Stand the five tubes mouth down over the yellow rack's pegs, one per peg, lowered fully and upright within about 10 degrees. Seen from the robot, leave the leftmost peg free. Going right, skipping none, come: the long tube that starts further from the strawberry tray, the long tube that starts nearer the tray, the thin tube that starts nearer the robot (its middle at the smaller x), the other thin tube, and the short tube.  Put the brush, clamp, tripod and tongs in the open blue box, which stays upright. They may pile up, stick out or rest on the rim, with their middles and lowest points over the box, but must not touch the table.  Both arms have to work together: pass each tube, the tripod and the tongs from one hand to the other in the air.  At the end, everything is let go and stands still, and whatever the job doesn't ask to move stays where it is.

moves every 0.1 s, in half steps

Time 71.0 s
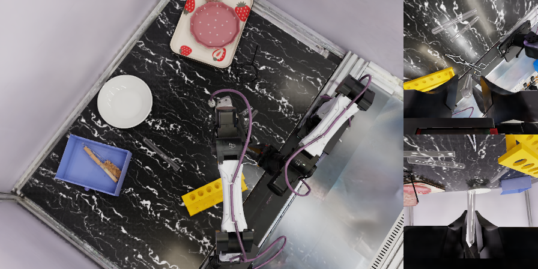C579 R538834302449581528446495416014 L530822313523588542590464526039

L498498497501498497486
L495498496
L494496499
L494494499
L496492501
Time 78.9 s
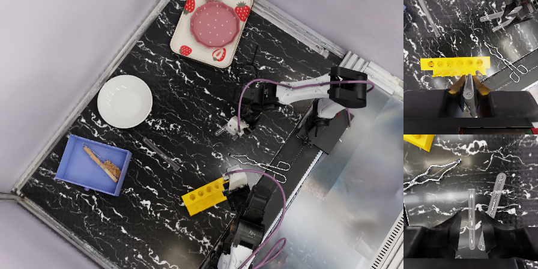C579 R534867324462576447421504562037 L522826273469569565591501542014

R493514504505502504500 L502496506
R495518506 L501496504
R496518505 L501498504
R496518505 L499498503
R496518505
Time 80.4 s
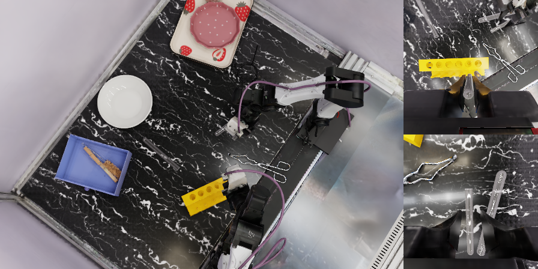C579 R533871325460576449422501563037 L523826273470569567591499541014

hold
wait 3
L500508500
L500516500
L500522500
L500518500
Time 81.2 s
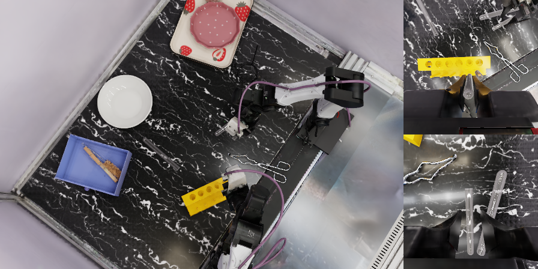C579 R533871325460576449422501563037 L522829273470570565591501541014

L499512503
L501510504
L501510504
L501512504
L501506504
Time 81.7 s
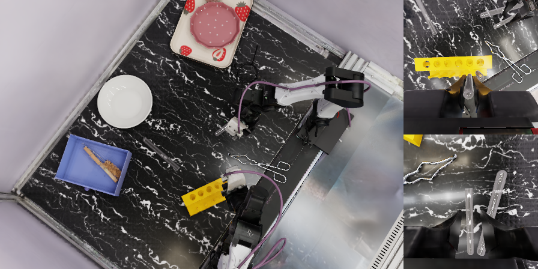C579 R533871325460576449422501563037 L522832273470569565591500541014

L501500504
L501496504
L502496503
L501496502
hold
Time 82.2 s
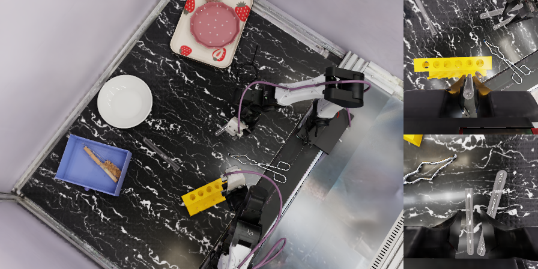C579 R533871325460576449422501563037 L522833273470569566591500542014

hold
hold
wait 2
L501512504
L502522506
L500536507
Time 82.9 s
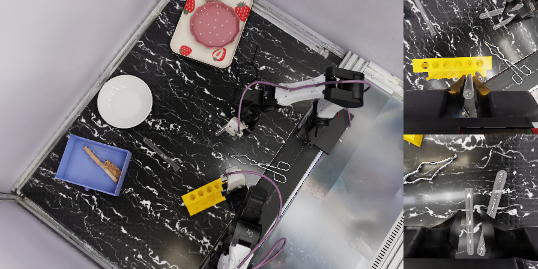C579 R533871325460576449422501563037 L522833273470569566591500541014

L500542507
L502544506
L503544508
L502538506
L502534503
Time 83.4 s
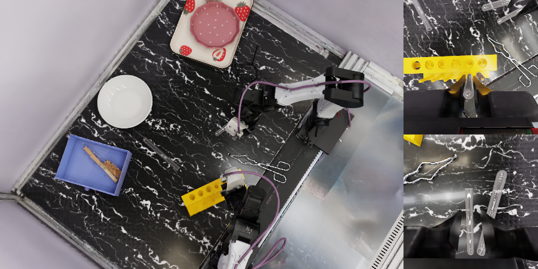C579 R533871325460576449422501563037 L522843273470570565591501541014

L502524503
L503516501
R500500500500500500470 L502506503504500499514
R500500500500500500470 L502502503502500499511
R500500500500500500479 L501500502502498499509
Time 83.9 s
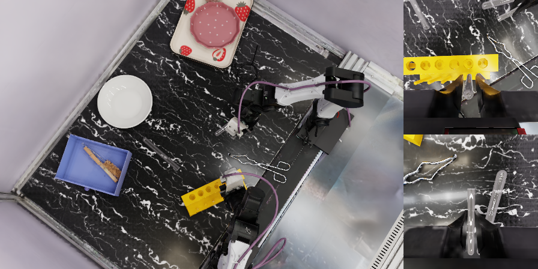C579 R533871325460576449422501563014 L522846273470569566591500541025

R500500500500500500494
R500500500500500500494
R500500500500500500494
R500488500 L503492491
R500476500 L508482480
R500452500 L516462460
R500428500 L520442440
